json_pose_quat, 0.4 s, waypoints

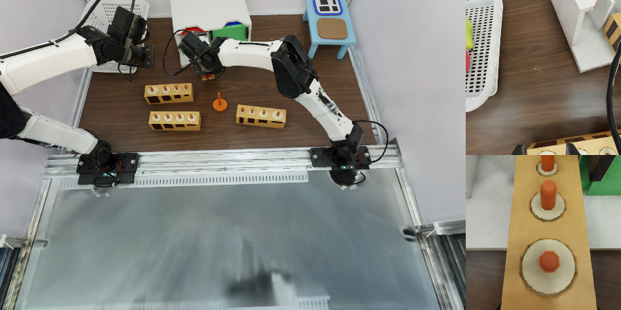R 389 65 50, 65 12 -75, 16 -99 -2, 52. L 317 255 172, 68 1 -74, -10 -99 -10, 29. Camera -291 -23 746, 39 -1 -92, -3 -100 0
{"right": {"position": [0.389, 0.065, 0.050], "rotation": [0.036, -0.932, -0.070, -0.353], "gripper": 0.052}, "left": {"position": [0.317, 0.255, 0.172], "rotation": [0.029, -0.929, 0.063, -0.362], "gripper": 0.029}}

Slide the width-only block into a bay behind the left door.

{"right": {"position": [0.404, 0.067, 0.038], "rotation": [0.034, -0.932, -0.069, -0.355], "gripper": 0.011}, "left": {"rotation": [0.030, -0.930, 0.063, -0.362], "gripper": 0.030}}
